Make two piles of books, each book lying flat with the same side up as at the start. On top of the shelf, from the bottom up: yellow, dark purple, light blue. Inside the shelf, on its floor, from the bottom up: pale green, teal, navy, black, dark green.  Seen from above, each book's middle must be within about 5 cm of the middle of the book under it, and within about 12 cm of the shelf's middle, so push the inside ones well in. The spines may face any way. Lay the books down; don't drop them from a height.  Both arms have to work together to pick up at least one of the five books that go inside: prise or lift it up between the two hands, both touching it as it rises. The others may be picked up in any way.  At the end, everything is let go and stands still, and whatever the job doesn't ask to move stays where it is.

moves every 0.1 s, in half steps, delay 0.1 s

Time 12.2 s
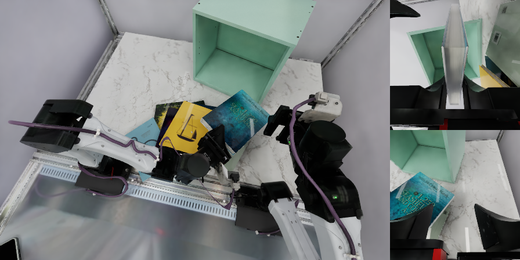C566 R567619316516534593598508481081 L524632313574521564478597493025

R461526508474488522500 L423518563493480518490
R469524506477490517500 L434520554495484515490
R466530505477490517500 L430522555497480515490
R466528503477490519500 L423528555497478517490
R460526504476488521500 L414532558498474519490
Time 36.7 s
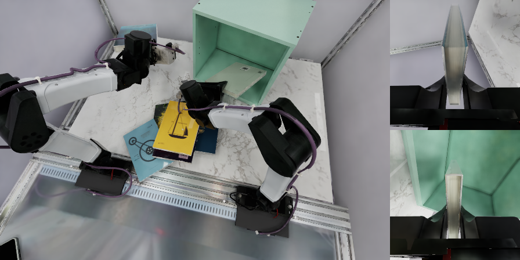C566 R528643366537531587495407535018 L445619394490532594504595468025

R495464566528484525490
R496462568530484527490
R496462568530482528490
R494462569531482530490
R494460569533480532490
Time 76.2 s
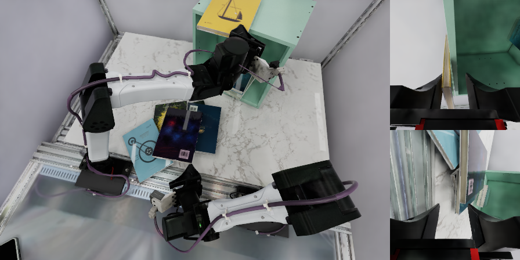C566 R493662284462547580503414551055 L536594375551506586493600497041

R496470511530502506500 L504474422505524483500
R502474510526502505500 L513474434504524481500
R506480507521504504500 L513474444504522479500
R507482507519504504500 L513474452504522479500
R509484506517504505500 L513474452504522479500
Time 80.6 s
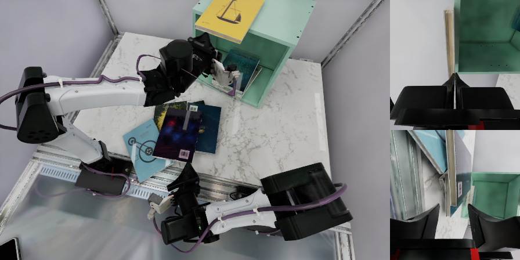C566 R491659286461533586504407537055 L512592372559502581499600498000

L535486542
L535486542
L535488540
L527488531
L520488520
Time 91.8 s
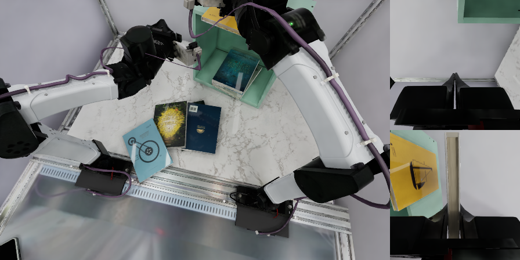C566 R533561375497518598512402518018 L477591385536501593500600499000

R480528541507480503490
R479534525511482506490
R484536520514486507490
R492510512518490510490
R499494506520492510490
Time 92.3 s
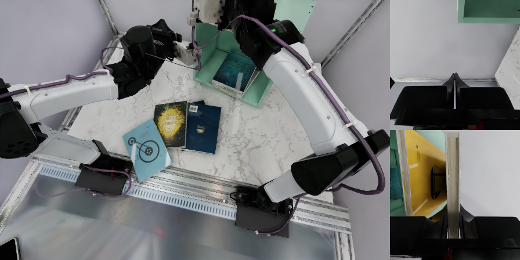C566 R532575382492524597508403525018 L477591385536501593500600499000

R497496507516492509490
R495500507514492507490
R495498507511494506490
R495498505509492506490
R495494503507492505536
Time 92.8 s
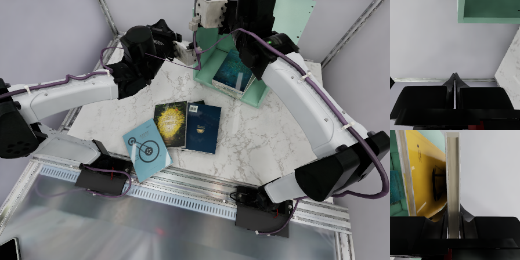C566 R533578383492518598510402519018 L477591385536501593500600499000

R494492501505492505536
R494490499505492505533
R493494497503492505500
R491494498503492505500
R493494497503494505500
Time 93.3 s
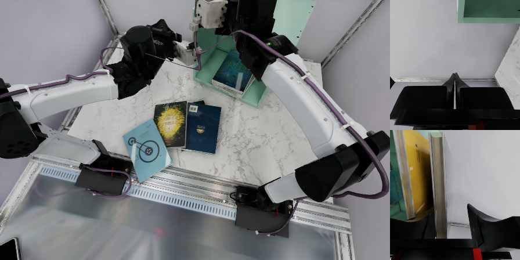C566 R533577384491517598510402518053 L477591385536501593500600499000

R492496500501494504500
R491504498486496511500
R493512497471498518500
R492510491458498525500
R487512488449500529500
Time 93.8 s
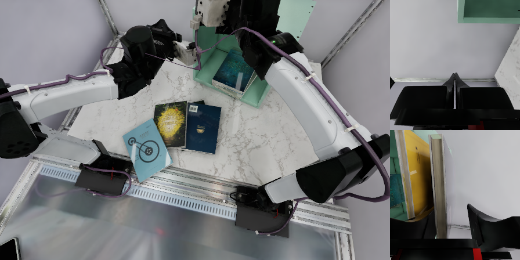C566 R533575382487519597514403521053 L477591385536501593500600499000

R483538485440498527500
R480566480430498525500
R480580471433500520500
R483580467440500514500
R487578466451502508500
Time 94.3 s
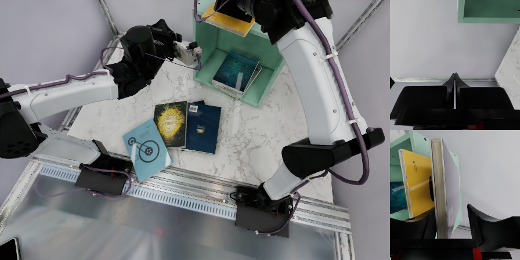C566 R530569380480536591530414541053 L477591385536501593500600499000

R488564470464502503500
R489552476473502499500
R486542480479502498500
R482534481485502497500
R481526479487502497500
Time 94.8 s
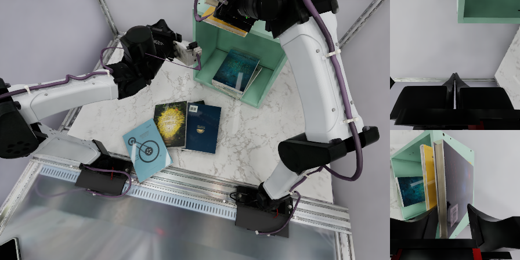C566 R529574375478548585533421552053 L477591385536501593500600499000

R486522482489502496500
R493522487491504496500
R500518490491504496500
R500518492493504495500
R500518492493504495500
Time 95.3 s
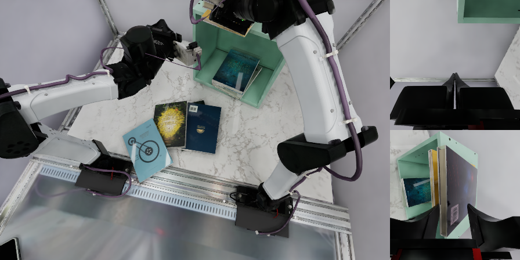C566 R527575374477549584533423554053 L477591385536501593500600499000

R502518491493504495500
R503516493493504495500
R505516495493504495500
R505512497495504497500
R502506502
R501502504
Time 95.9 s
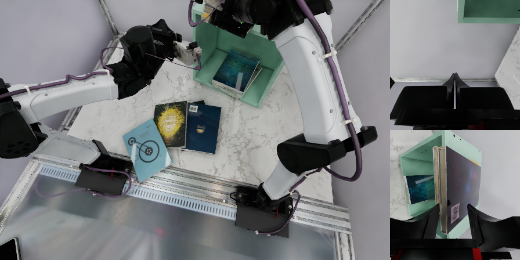C566 R527577372479552583532424556053 L477591385536501593500600499000

R499500504
R499500504
R497500505
R497498505
R497500505
R497498505
R497498505
R497500505
hold
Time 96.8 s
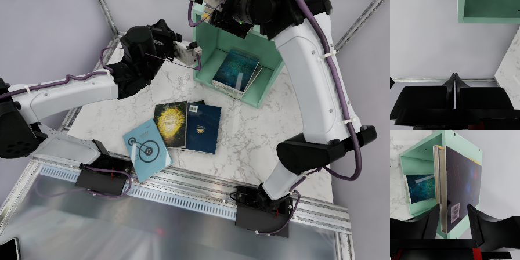C566 R527577372479552583533424556053 L477591385536501593500600499000

hold
hold
R492490483505506497500
R485482466509512494500
R461456428522516496500
R448432394532518497500
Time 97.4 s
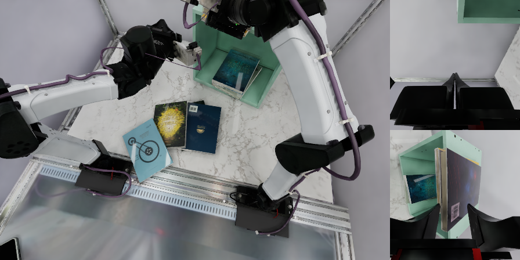C566 R524577371482552584531422555053 L477591385536501593500600499000

R439416370539512510500
R437414364539504521500
R431466371523494524500
R417516382508484521500
R407584397493478507500
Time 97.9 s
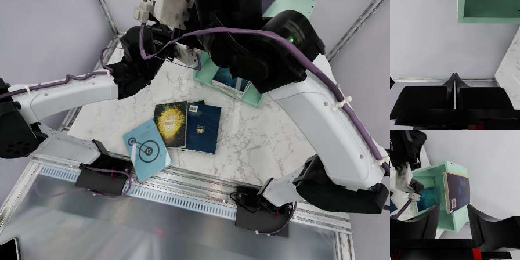C566 R505563346473531591536415539053 L477591385536501593500600499000

R407626407485476497500
R422654418485478487500
R435662421488482480500
R449664423495484476500
R459660421501486475500
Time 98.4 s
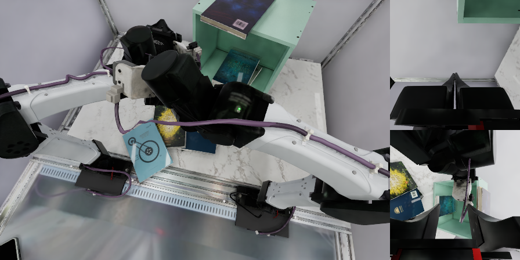C566 R486588327459539582522417551053 L477591385536501593500600499000

R471660418508486472500
R481656416514484471500
R494652409521480471495
R503648405527476472495
R513642403529470474500
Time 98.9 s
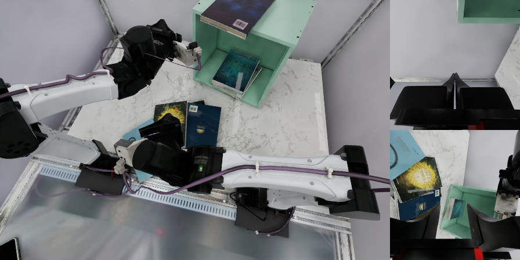C566 R478622307454545577497413549050 L477591385536501593500600499000

R519638402530464477500
R523630414529460480500
R523628424525458481500
R514614450521464481500
R506604470519470482500
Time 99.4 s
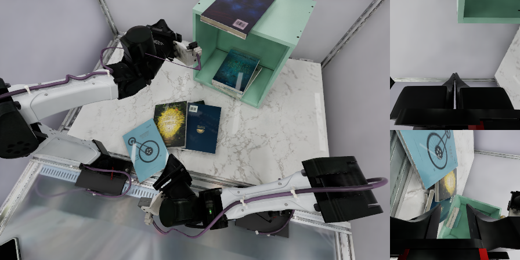C566 R480649287440542569473409532049 L477591385536501593500600499000

R500576490516480487500
R498558498510484490500
R502534500507488493500
R506524501502492491500
R515522503502494489500
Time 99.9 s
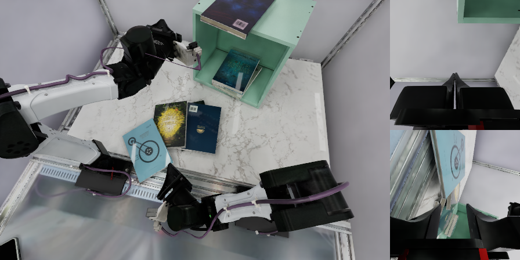C566 R478659285435538565468408522049 L477591385536501593500600499000

R519526504503496485500
R521528504503496485500
R523530503503496483500
R521528504503496485500
R517522503502498487500
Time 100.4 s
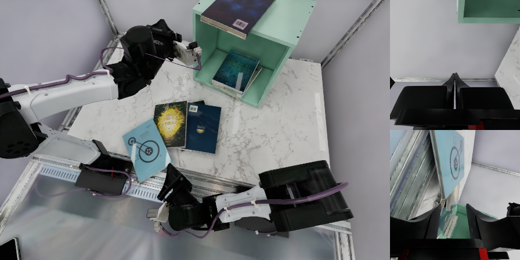C566 R478660285434538565467408521049 L477591385536501593500600499000

R511514502500500492500
R504506501
R504504501
hold
hold
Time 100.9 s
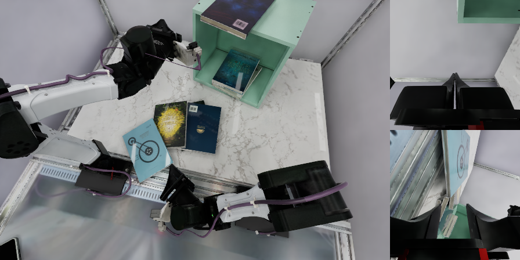C566 R480662285435541564462410520049 L477591385536501593500600499000

hold
hold
hold
hold
R489504515498504502500
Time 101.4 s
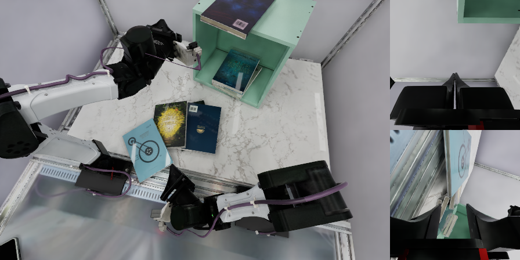C566 R480663285436542564462410520049 L477591385536501593500600499000

R481510528498506500500
R471514537498508500500
R461508537499506504500
R449498529498500511500
R446494525500496510500
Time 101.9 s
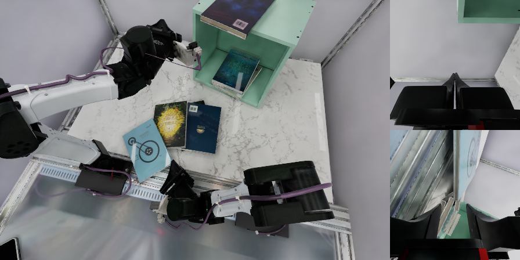C566 R480668290441545567459412523049 L477591385536501593500600499000

R446494525500496510500
R446494525502496510500
R444494526502494512500
R446494525502494510500
R451490520502494510500
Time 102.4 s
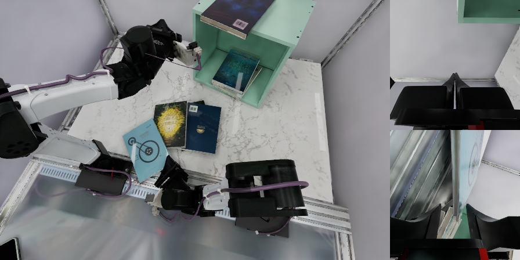C566 R475672296442546567459412524049 L477591385536501593500600499000

R454484516502494510500
R463482508502494510500
R470482504502496510500
R474480503504496509460
R476480503504496509460
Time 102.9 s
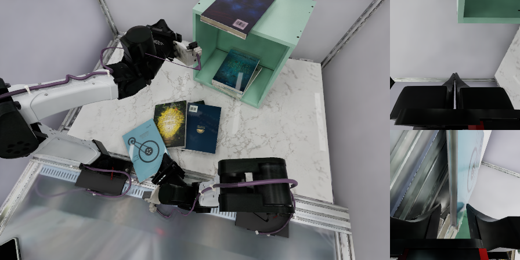C566 R472672298440545567460412524043 L477591385536501593500600499000

R478484502504498507463
R495512497499494494482
R497516496498494490483
R497516496498494490483
R497516496498494490490
R496502493507492496490
R494490489516490501490
